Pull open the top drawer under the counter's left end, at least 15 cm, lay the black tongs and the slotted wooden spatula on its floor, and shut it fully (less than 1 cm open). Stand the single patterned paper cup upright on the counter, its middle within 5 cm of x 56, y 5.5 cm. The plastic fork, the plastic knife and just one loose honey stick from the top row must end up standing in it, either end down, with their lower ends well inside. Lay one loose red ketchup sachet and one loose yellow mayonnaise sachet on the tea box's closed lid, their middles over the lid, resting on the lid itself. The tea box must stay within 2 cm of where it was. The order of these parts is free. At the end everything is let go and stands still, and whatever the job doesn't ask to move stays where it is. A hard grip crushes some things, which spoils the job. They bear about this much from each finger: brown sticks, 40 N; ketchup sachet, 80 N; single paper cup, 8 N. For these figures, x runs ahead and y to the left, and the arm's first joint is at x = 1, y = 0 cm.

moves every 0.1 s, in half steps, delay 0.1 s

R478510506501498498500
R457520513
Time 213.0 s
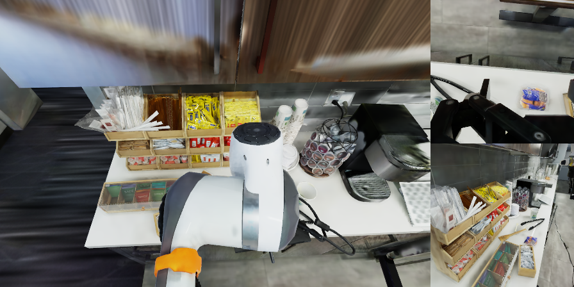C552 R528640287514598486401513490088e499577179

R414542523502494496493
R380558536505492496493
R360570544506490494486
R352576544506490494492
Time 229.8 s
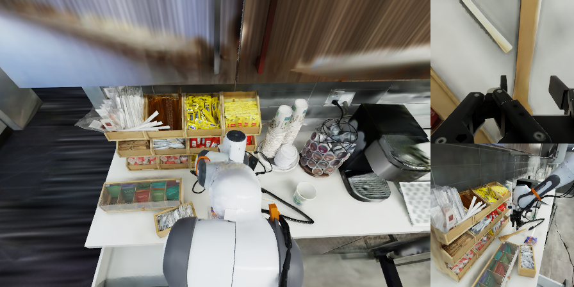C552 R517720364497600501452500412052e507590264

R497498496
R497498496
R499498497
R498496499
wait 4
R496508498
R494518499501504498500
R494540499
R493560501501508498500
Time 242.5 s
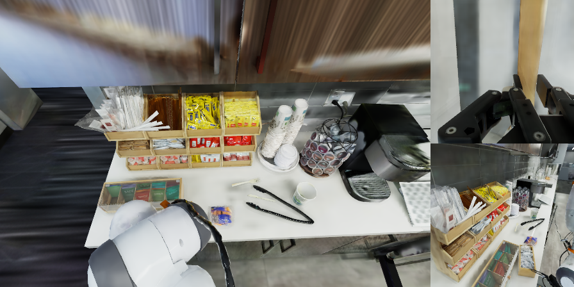C552 R418761287492588546508547412024e474601270

R502504501
R500510504
R501522510
R499532515
R495542518
R491548520
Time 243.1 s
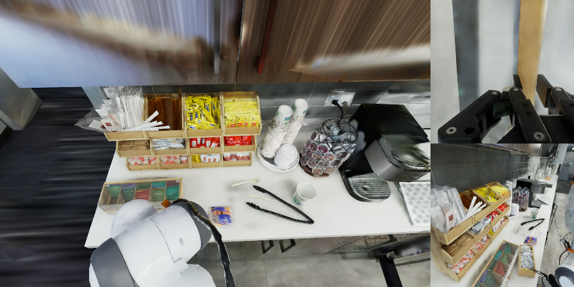C552 R420762288493588546508547412024e474602271

R488546518
R487542516
R487530511
R486520508
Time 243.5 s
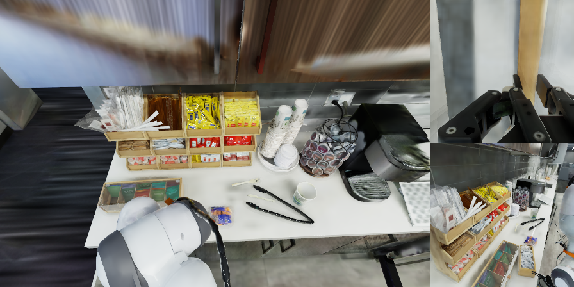C552 R420767290494589545508546411024e474606274

R487512507
R489508508
R489506508505496503490
R489506508
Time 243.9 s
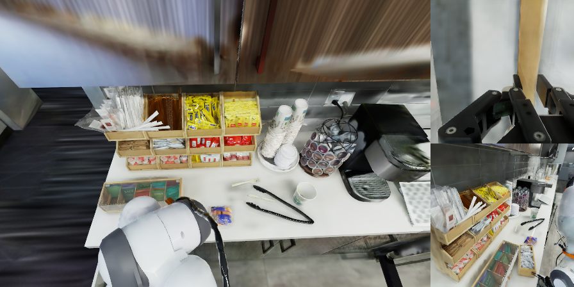C552 R420768290493589545508546412024e474608275

R491506504
R492506502
R494502499
R496500500
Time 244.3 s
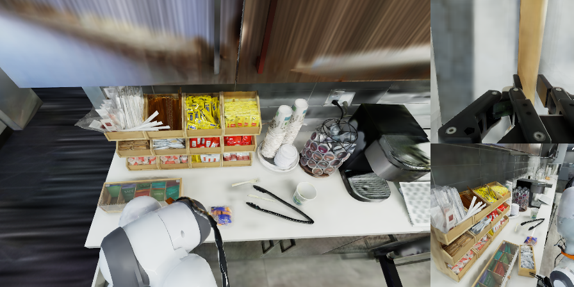C552 R419769291492588546510547412024e474608276

hold
hold
hold
hold
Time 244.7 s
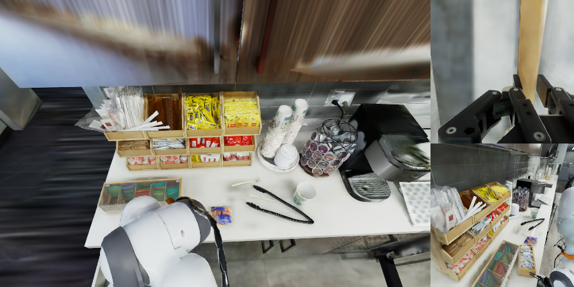C552 R419769291492588547509547412024e473609276

hold
hold
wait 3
R500498500500500500516
R500498500500500500515
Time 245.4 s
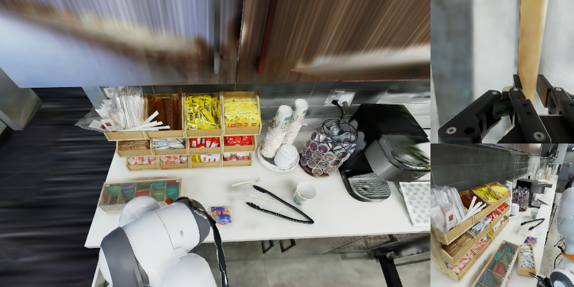C552 R418769291492588547509547412024e473609276

R500498500500500500515
R500498500500500500509
hold
hold
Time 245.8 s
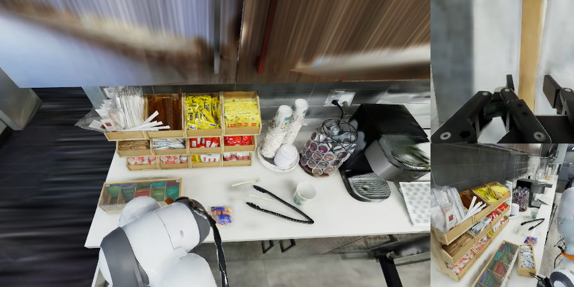C552 R418769291492588547509547412040e473609276

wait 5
R502488496
R502478492
R503460486
R508442477
R512422470
R515408465
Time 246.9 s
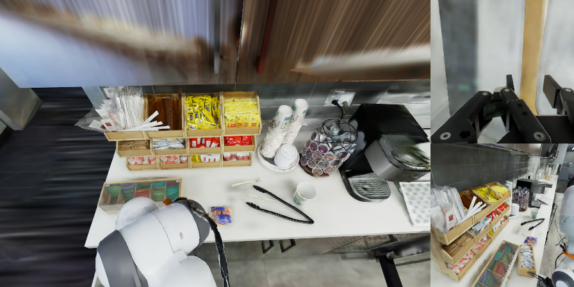C552 R417765290491587548509548413040e473605273

R518392462
R522382460
R523368462
R525358463
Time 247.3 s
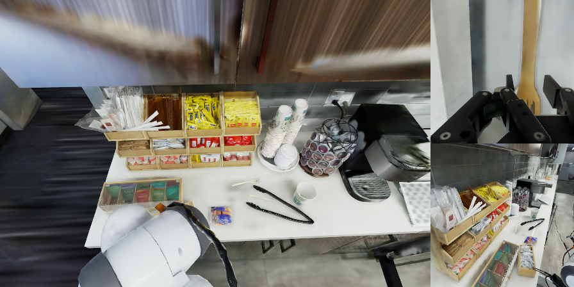C552 R416750285491588547507548413040e476592261

R528350470
R530344475
R559356505505498487500
R585370536512498479500
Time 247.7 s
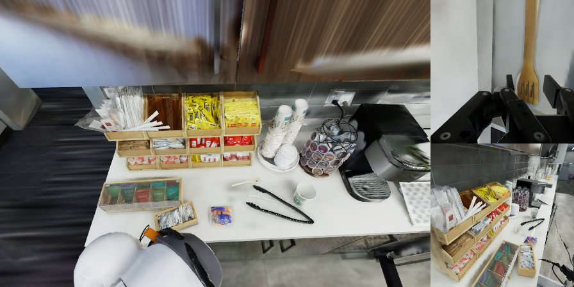C552 R417731281493588546507547412040e481579241

R618390567514498471500
R636406584514498467500
R649418591513498464510
R652426593511498463510
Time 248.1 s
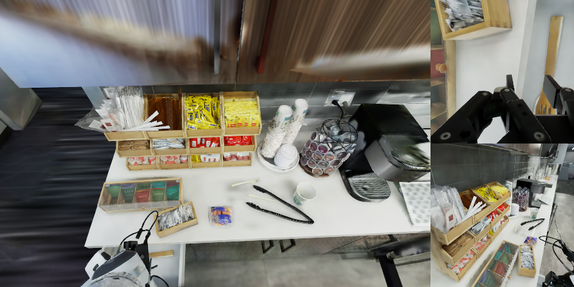C552 R434716293508584553515552416042e486572220

R656434590508500461520
R659440588506502460512
R662446582502504460524
R665450577500504459515
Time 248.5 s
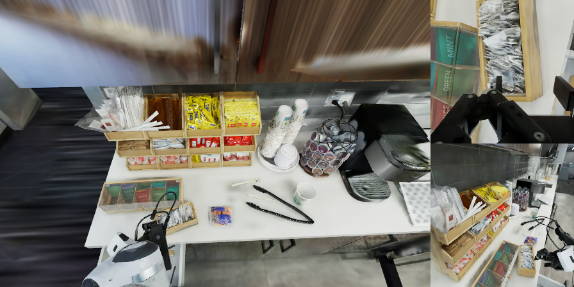C552 R453708305522579558523553418062e490571211

R668456572494504460525
R668460568492506461515
R670464564490506460511
R670466564487504461505
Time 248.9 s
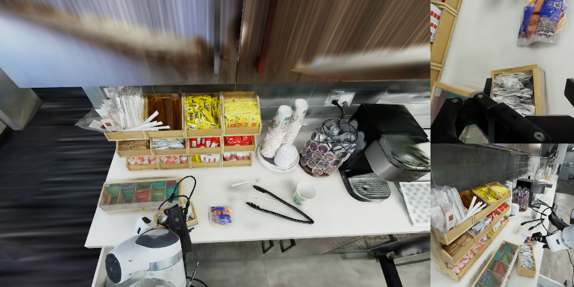C552 R482701317542572555529547416088e492570209

R671468562484504462500
R672472560482506463500
R672480556478508465500
R670488552474510468500
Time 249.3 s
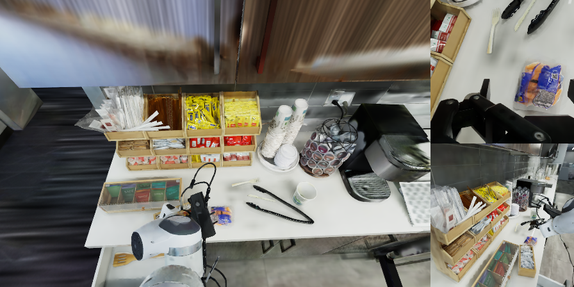C552 R504695323557565550533538413088e493570211

R669496550472510468500
R670502548471510470500
R670506543468512471500
R671508542468512471500
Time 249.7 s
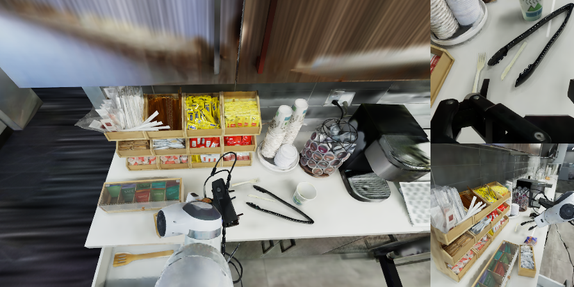C552 R533690328572558538531522408088e497571219

R671512542469512474500
R668518542471510477500
R665530545475508484500
R661540548481504489500
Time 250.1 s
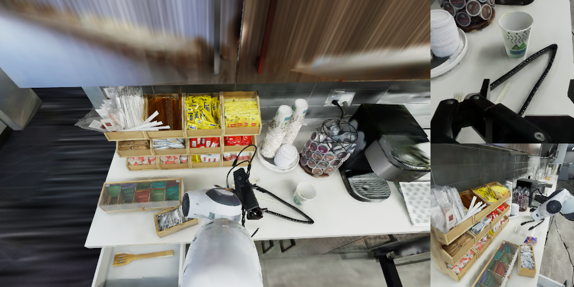C552 R557689332581552527527508404088e502572230

R656550549485502494500
R650556551488500498500
R623556547489498503500
R601554544491498504500
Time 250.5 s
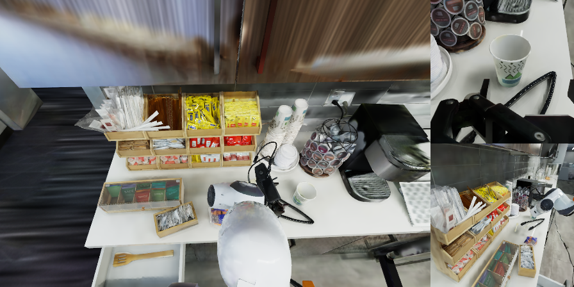C552 R576692336584549523524503403088e508575239

R563544535493496505500
R535536528493494505500
R516530520494494506500
R508524514494494506500
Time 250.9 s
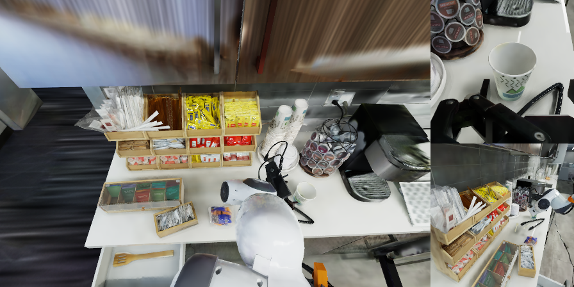C552 R585695339584549522524502403088e512579245

R508522511494496506500
R509522509494496506500
R510520508494496506500
R511516506495498504500
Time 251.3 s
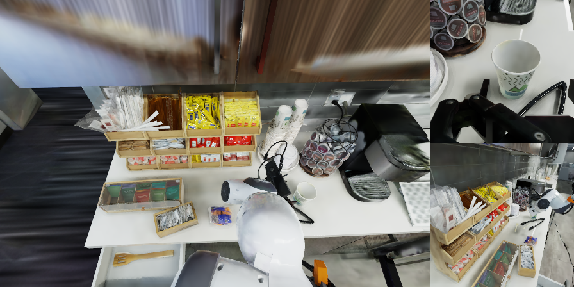C552 R585696340583550523525502403088e513579246

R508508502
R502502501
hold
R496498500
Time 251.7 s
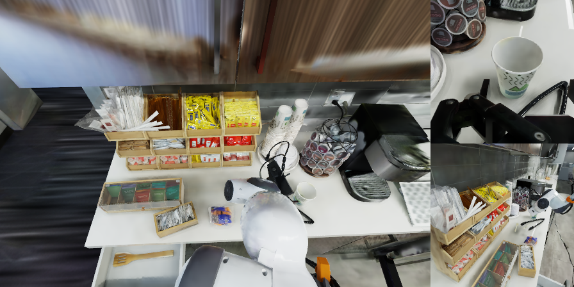C552 R586698341582552522526500403088e514580247

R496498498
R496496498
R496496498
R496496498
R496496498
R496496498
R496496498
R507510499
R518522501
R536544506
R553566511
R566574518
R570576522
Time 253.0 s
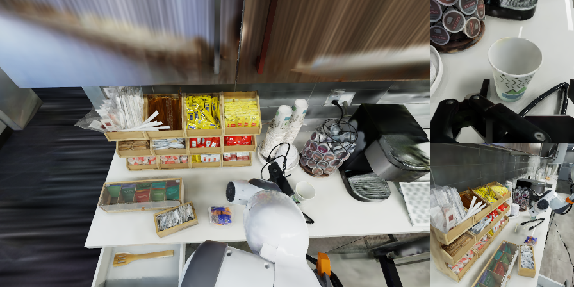C552 R590703341583552522526499404088e517582250

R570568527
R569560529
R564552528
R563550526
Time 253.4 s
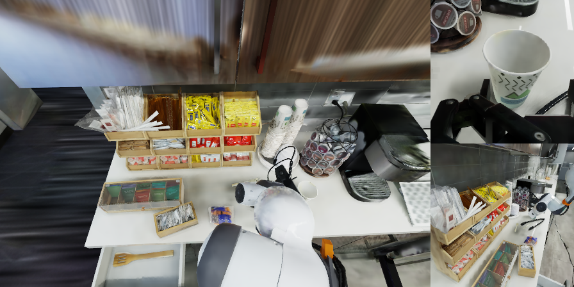C552 R599710343583552521526498403088e522588257

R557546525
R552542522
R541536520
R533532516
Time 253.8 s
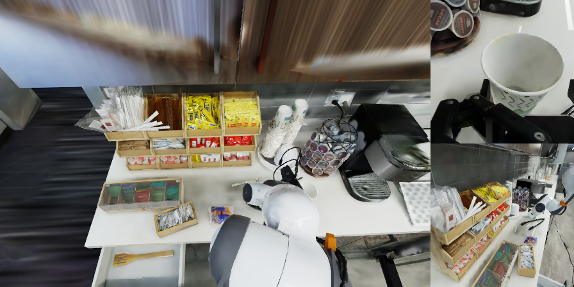C552 R605714345583552521526498403088e525592260

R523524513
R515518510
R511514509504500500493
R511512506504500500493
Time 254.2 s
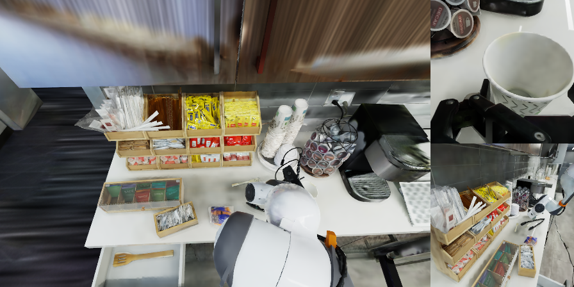C552 R608716346583552521526498403087e527594262

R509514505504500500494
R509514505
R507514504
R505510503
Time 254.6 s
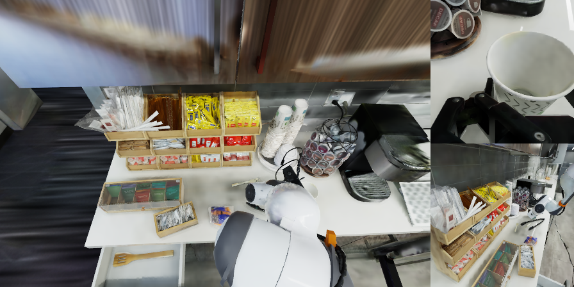C552 R608717346583551522526499403081e527594262

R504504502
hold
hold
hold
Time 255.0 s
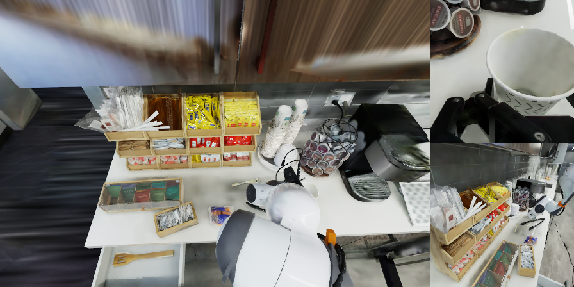C552 R609718347583551522526500403081e527595263

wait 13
R499492497
R499486497
R499474497
R497466496
R497458494
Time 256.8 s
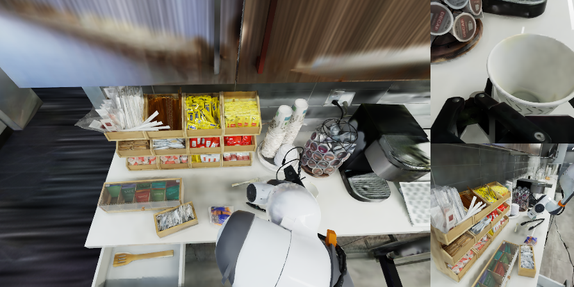C552 R609716348583551523526501403081e527594262

R497456489
R498456487
R497456485
R490450485496502503500
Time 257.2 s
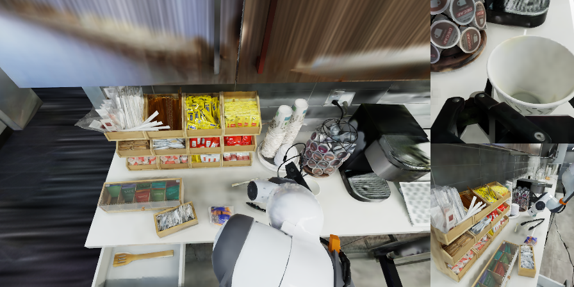C552 R609709348583550524527502404081e526591259

R483444486496502503500
R456438485
R432434487495500502500
R401438489495492502500
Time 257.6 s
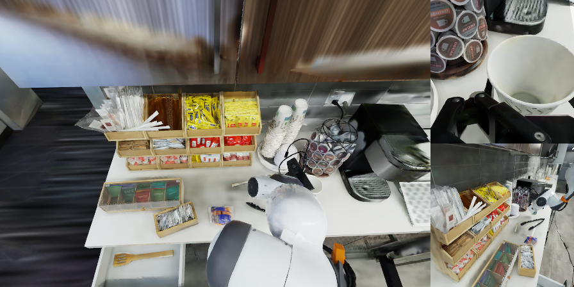C552 R607701348583550525527503404081e523587255

R382444490493486501500
R370458488494478499500
R365470485494472499500
R358484488494464499500
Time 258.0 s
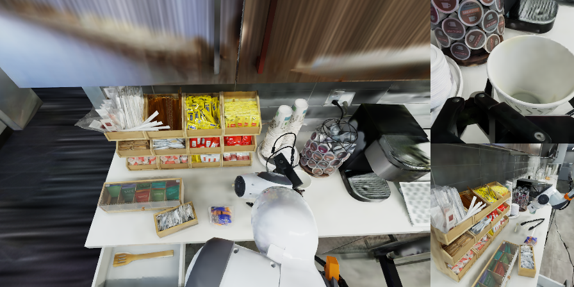C552 R591693350580551532536502407081e516581248

R355494489496460498500
R355498493498458499500
R354500495501456498500
R355498498501456498500
